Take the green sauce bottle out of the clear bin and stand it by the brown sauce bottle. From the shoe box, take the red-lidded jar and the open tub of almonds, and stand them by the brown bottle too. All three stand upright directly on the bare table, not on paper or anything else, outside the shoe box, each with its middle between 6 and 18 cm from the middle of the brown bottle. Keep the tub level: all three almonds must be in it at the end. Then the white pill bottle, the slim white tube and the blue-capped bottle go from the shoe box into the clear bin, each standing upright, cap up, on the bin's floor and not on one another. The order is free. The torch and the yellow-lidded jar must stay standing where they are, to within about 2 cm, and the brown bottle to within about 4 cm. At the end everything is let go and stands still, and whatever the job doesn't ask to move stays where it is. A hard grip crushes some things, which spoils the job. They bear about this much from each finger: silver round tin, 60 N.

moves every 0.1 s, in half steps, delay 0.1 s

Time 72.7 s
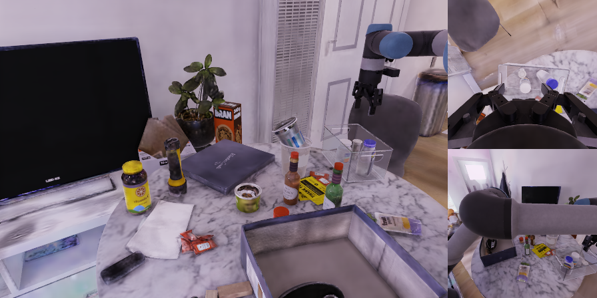C527 R630598510500600499515499401085

R500486502
R500490500
R500494500
hold
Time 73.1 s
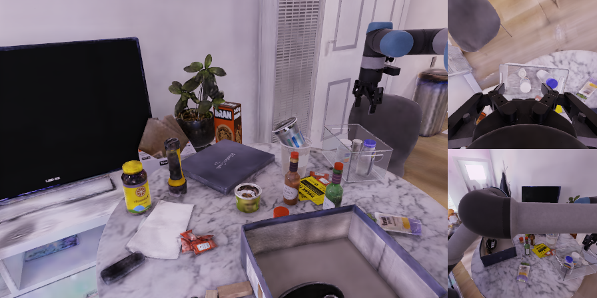C527 R630597510500600500515500401085

hold
hold
hold
hold
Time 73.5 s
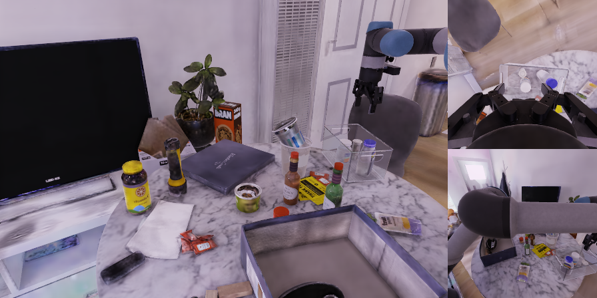C527 R630596510500600500515500401085

hold
hold
hold
hold
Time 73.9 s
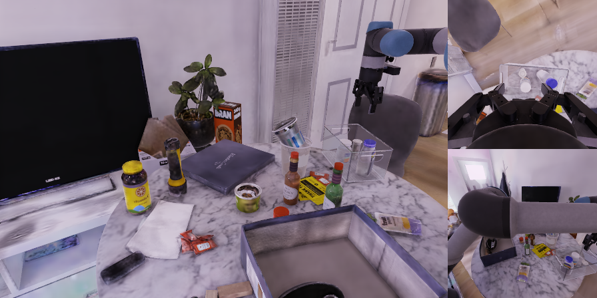C527 R630596510500600500515500401085

hold
hold
hold
hold
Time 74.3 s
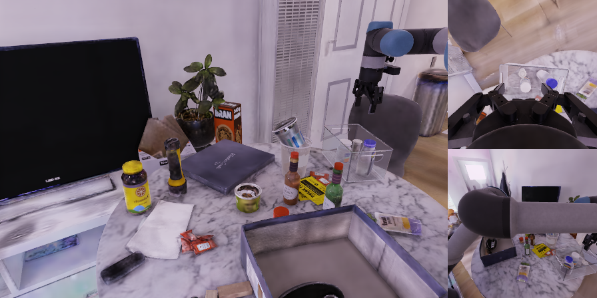C527 R630596510500600500515500401085

hold
hold
hold
hold
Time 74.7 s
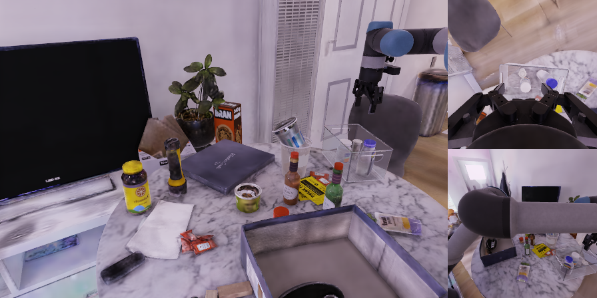C527 R630596510500600500515500401085

done
